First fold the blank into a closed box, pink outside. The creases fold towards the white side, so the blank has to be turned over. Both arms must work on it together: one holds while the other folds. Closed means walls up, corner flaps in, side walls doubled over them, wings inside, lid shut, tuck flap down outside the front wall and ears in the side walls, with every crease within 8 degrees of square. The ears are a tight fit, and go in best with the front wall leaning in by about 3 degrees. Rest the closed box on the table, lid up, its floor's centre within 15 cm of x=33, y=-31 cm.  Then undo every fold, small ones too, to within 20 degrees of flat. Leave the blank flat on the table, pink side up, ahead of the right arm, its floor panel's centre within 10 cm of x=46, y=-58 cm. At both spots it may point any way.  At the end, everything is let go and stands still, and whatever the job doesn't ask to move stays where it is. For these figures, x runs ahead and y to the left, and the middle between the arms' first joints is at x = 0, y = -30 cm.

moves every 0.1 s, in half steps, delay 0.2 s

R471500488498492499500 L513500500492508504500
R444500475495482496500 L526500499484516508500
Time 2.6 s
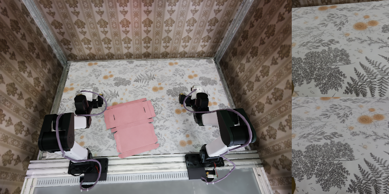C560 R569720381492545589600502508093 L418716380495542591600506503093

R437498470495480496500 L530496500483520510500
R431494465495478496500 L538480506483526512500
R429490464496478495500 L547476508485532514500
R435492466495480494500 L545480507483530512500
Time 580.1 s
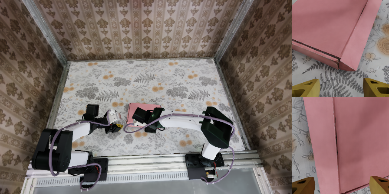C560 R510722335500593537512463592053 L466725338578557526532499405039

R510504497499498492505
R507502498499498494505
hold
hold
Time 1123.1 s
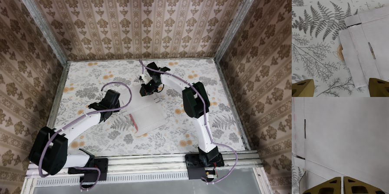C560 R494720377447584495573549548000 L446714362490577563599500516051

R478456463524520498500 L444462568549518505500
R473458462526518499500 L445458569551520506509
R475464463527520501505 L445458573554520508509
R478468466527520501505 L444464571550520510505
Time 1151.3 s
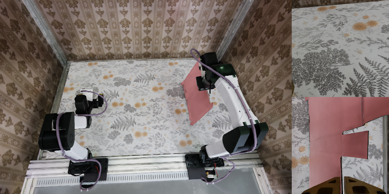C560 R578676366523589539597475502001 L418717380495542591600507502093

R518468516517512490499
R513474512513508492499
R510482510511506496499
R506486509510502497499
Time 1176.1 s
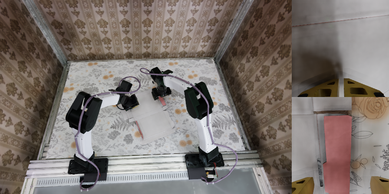C560 R527731383505599515593490536055 L487735370547586521581449528000

R498516499 L450562450482500521500
R498516499 L450562450482500521500
R498512499 L450562450480500520500
R498508499 L450562450480500520500
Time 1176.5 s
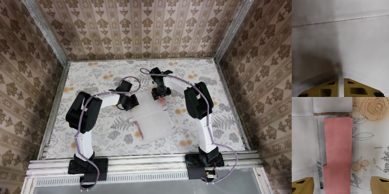C560 R527732383505599515593490536055 L487735370547586521581448528000

L450562450480500520500
L450562450482500521500
L450562450482500521500
L450562450480500520500
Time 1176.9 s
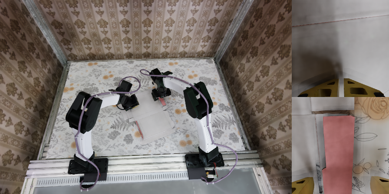C560 R527734383505599515593490536055 L487735370547586521581448528000

L450562450480500520500
R509498504 L452562451482500521500
R518498509 L450562450482500521500
R524498511 L450562450480500520500
R532496514 L452562451480500520500
R535494514 L450562450482500521500
R536494515 L450562450482500521500
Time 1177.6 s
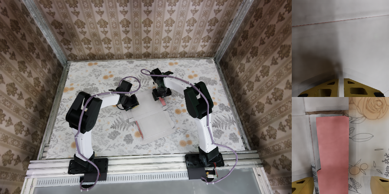C560 R529734384504599515593491534055 L487735370547586521581448528000

R533494513 L450562450480500520500
R532492511502496494500 L450562450480500520500
R535486514503498492500 L450562450480500520500
R538480513503498492500 L450562450482500521500
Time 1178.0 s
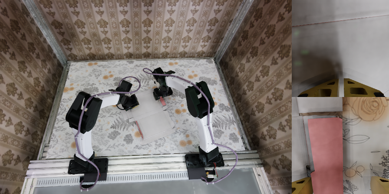C560 R529734384501599513593494536055 L487735370547586521581448528000

R539474515503498492500 L450562450480500520500
R542468517504498491500 L450562450480500520500
R540466517506498492500 L452562451482500521500
R544462518506498492500 L450562450482500521500
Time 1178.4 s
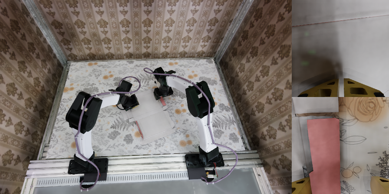C560 R530734385500599513593495536055 L487735370547586521581448528000

R547460521506500492500 L450562450482500521500
R552456521506500492500 L450562450480500520500
R559458525507500490500 L450562450482500521500
R567458528507500488500 L450562450482500521500
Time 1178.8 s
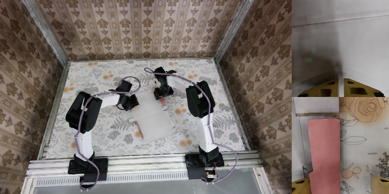C560 R530734385498599512593497537056 L487735370547586521581448528000

R574460531508502486500 L450562450480500520500
R580460533509502484500 L450562450480500520500
R586462535510502483500 L452560451480500520500
R591464536512504481500 L452560451480500520500
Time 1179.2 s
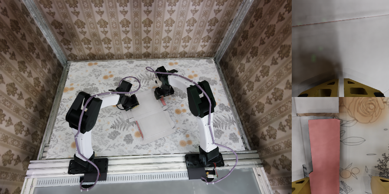C560 R530734385495599510592501538056 L487735370548585521581448528000

R583466533512504481500 L450560450480500520500
R554468518508498486500 L450560450479498522500
R553468520509496484500 L450560450479498522500
R557470521508498486500 L450560450479498522500
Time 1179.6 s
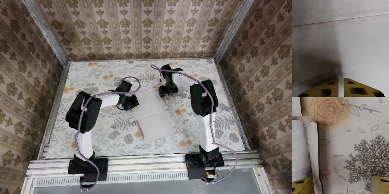C560 R537734388498599511593498535056 L487735370548585522581448527000

R557470521508498486500 L450560450479498522500
R557470521508500486500 L450560450479498522500
R551470519508500486500 L450560450479498522500
R532470511507498490500 L450560450479498522500
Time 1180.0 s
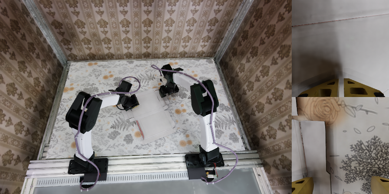C560 R541734390500599512593496535056 L487735370548585522581448527000

R515470504505494494500 L450560450479498522500
R509470502505494494500 L450560450479498522500
R506472502505494496500 L450560450479498522500
R504472501 L450560450479498522500
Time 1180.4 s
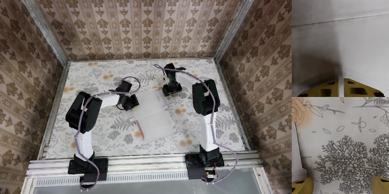C560 R544734391503599513594493534056 L487735370548585522581448527000

R502476501 L450560450479498522500
R500486500 L450560450479498522500
L450560450479498522500
R500508497 L450560450479498522500
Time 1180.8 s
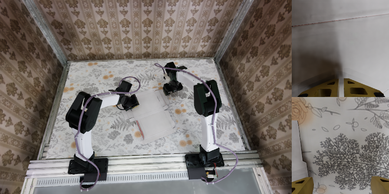C560 R545729391504599516593491536056 L487735370548585522581448527000

R498508499 L450560450479498522500
R500506500 L450560450479498522500
R500506500 L450560450479498522500
R500506500 L450560450479498522500
R498506499 L450560450479498522500
R498506499 L450560450479498522500
R498506499 L450560450479498522500
R500506500 L450560450479498522500
R500506500 L450560450479498522500
R498506499 L450560450479498522500
R498506499 L450560450479498522500
R500506500 L450560450479498522500
R500506500 L450560450479498522500
R500506500 L450560450479498522500
R500506500 L450560450479498522500
R500506500 L450560450479498522500
R500504500 L450560450479498522500
R498504499 L450560450479498522500
R492500494494500511500 L450560450479498522500
R484494491489498522500 L450560450479498522500
R476496489490498520500 L450560450479498522500
R471498485494498515500 L450560450479498522500
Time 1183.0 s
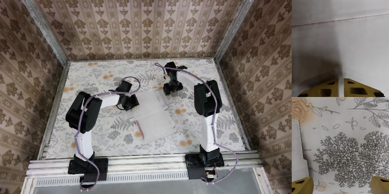C560 R544729391501599515593493537056 L487735370548585522581448527000

R474498491496498509500 L450562450479498522500
R480496493497498508500 L450560450479498522500
R486496495498498506500 L450560450479498522500
R486496495 L450560450479498522500
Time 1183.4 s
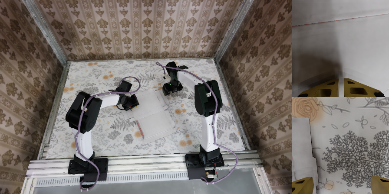C560 R543730390497599513593498537056 L487735370548585522581448527000

R488506496 L450560450479498522500
R488516496 L450560450479498522500
R491524496 L450560450479498522500
R491528496 L450560450479498522500
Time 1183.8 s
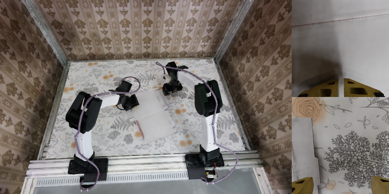C560 R543730390496599512593499537056 L487735370548585522581448527000

R490528500 L450560450479498522500
R488524503 L450560450479498522500
R489522504 L450560450479498522500
R489522504 L450560450479498522500
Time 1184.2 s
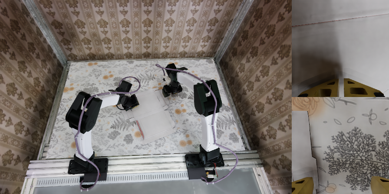C560 R543733388496599510593499537056 L487735370548585522581448527000

R489518504 L450560450479498522500
R489514502 L450560450479498522500
R489514502 L450560450479498522500
R489514502 L450560450479498522500
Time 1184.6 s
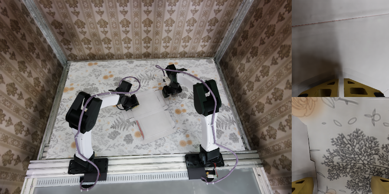C560 R543735388496599510593499537056 L487735370548585522581448527000

R490514503 L450560450479498522500
R489512502 L450560450479498522500
R489512502 L450560450479498522500
R490512503 L450560450479498522500
R490514503 L450560450479498522500
R489512502 L450560450479498522500
R489512502 L450560450479498522500
R490512503 L450560450479498522500
R489512502 L450560450479498522500
R489484502 L450560450479498522500
R489456502 L450560450479498522500
R489428502 L450560450479498522500
R488402506 L450560450479498522500
R488412506 L450560450479498522500
R491432498 L450560450479498522500
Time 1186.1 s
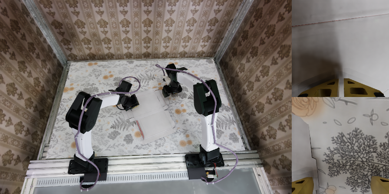C560 R543731389497599510593500537056 L487735370548585522581448527000

R493450492 L450560450479498522500
R492454494 L450560450479498522500
R490454500506500505500 L450560450479498522500
R490454503506500505500 L450560450479498522500
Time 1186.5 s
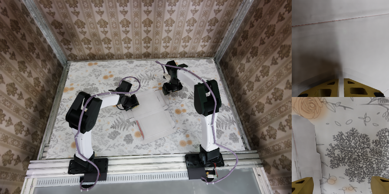C560 R543728389497600508593500537056 L487735370548585522581448527000

R489456504508500506500 L450560450479498522500
R492466507506500505500 L450560450479498522500
R495482504 L450560450479498522500
L450560450479498522500
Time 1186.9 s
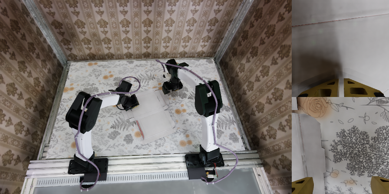C560 R542723389495599511593501537056 L487735370548585522581448527000

R501508498 L450560450479498522500
R501508498 L450560450479498522500
R500508500 L450560450479498522500
R500508500 L450560450479498522500
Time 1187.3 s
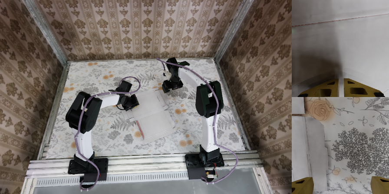C560 R541722389494599512593501537056 L487735370548585522581448527000

R500508500 L450560450479498522500
R500508500 L450560450479498522500
R500508500 L450560450479498522500
R500508500 L450560450479498522500
R500508500 L450560450479498522500
R500508500 L450560450479498522500
R500506500 L450560450479498522500
R500506500 L450560450479498522500
R500506500 L450560450479498522500
R500506500 L450560450479498522500
R500506500 L450560450479498522500
R500506500 L450560450479498522500
R500506500 L450560450479498522500
L450560450479498522500
R495490474 L450560450479498522500
R487478448 L450560450479498522500
R488476446 L450560450479498522500
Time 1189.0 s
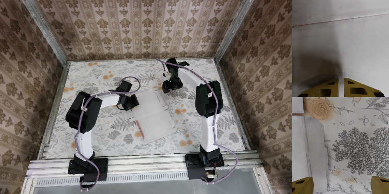C560 R541722389495599511593501537056 L487735370548585522581448527000

R488456446506500502500 L450560450479498522500
R491440456512502504500 L450560450479498522500
R495444454510504503500 L450560450479498522500
R496454469510504503500 L450560450479498522500
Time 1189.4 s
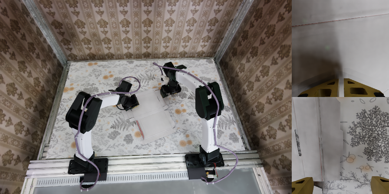C560 R538722379496600507592501538056 L487735370548585522581448527000

R498464473509502502489 L450560450479498522500
R502470471507502500489 L450560450479498522500
R502470471507502500494 L450560450479498522500
R501464476507502500500 L450560450479498522500
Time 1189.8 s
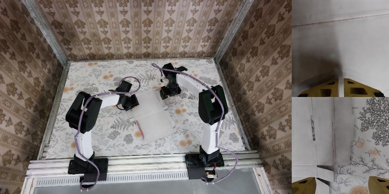C560 R536719375495600508592502538048 L487735370548585522581448527000

R503464480509502502500 L450560450479498522500
R506468479507502500500 L450560450479498522500
R508472476506502499500 L450560450479498522500
R505472476506502499500 L450560450479498522500
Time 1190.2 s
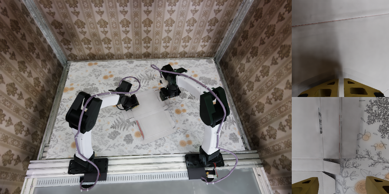C560 R535717372494599509592502538045 L487735370548585522581448527000

R508472479506502499500 L450560450479498522500
R510474483506502499489 L450560450479498522500
R512476487506502499489 L450560450479498522500
R514478488506502499494 L450560450479498522500
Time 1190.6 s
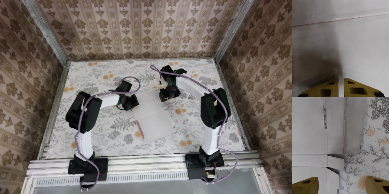C560 R534716370494599509593502538040 L487735370548585522581448527000

R513480490 L450560450479498522500
R513478490 L450560450479498522500
R511478496 L450560450479498522500
R508486499504500498489 L450560450479498522500
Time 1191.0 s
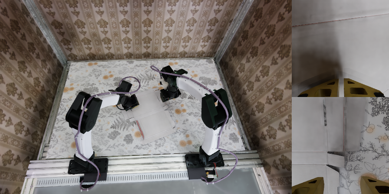C560 R535715369493599510593502537035 L487735370548585522581448527000

R506498499501500496489 L450560450479498522500
R507506498498500496494 L450560450479498522500
R504506498 L450560450479498522500
R501506498 L450560450479498522500
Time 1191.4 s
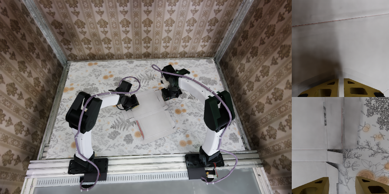C560 R535713369494599512593501537024 L487735370548585522581448527000

R501506498 L450560450479498522500
R501506498 L450560450479498522500
R500506500 L450560450479498522500
R500506500 L450560450479498522500
R500504500 L450560450479498522500
R500504500 L450560450479498522500
R500504500 L450560450479498522500
R500504500 L450560450479498522500
L450560450479498522500
R500504500 L450560450479498522500
L450560450479498522500
L450560450479498522500
L450560450479498522500
L450560450479498522500
L450560450479498522500
L450560450479498522500
L450560450479498522500
L450560450479498522500
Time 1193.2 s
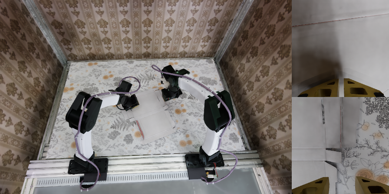C560 R536713368494599512593501537024 L487735370548585522581448527000

L450560450479498522500
L462542464485498516500
L475524476489500512500
L488506489495500506500
L500488500499500502500
L499458502
L497430500
L498408506
L476396515521500506500
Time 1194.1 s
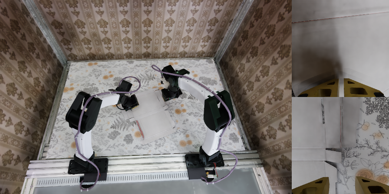C560 R536713368494599512593501537024 L487735369546587518582450529000

L452392521536500512500
L452412521536502512500
R478498479504500505500 L437430517538500516500
R458496456508502509500 L424446515539500522500
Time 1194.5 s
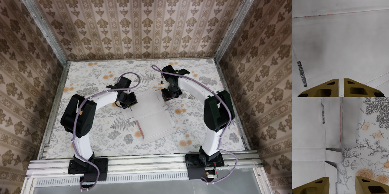C560 R536713368494599512593501537024 L483723369542588524584453525000

R454490458510502510500 L432454511533500520500
R440466460520504517500 L429440524540502520514
R433452472528508523500 L426436532546502522510
R444456478524508521500 L435446526541502519507
